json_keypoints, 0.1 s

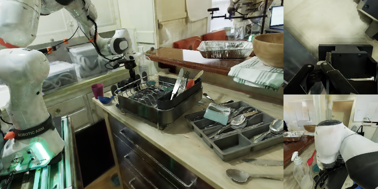R 524 381 50, 9 -6 -99, 31 95 -2, 55. Camera 182 -657 484, 31 85 -43, 92 -39 -10
{"arm": {"points": [513.3, 387.8, 169.0, 512.2, 345.6, 50.6, 535.7, 416.7, 48.8]}}

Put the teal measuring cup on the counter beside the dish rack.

{"arm": {"points": [520.7, 389.6, 155.2, 525.2, 369.8, 35.6, 536.6, 402.6, 35.7]}}
